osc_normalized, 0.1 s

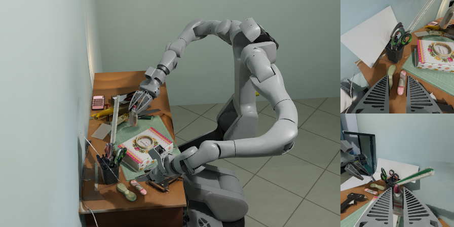R 519 38 239, 58 72 -38, 80 -59 10, 26. L 498 351 119, 53 -53 -67, -71 -71 0, 47. Camera 510 1569 1261, -9 -82 -56, -99 10 0

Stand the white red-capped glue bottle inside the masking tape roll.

[-0.028, 0.023, -0.034, 0.000, 0.006, -0.001, 1.00, 0.000, 0.000, 0.000, 0.000, 0.000, 0.000, 0.20]
